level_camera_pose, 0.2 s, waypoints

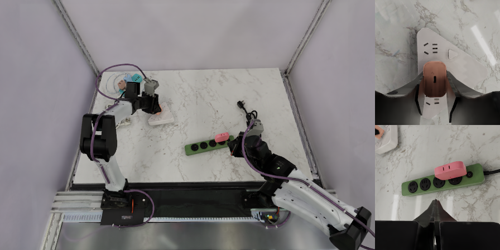R 158 795 374, -33 48 81, 89 44 10, 0. L -183 878 617, 52 66 53, 81 -21 -54, 27. Camera 949, -3 86 50, 100 3 0
R539699344467548581589544510000 L454720404552566553581479446027

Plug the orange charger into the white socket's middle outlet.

L454728399552572547582475448000
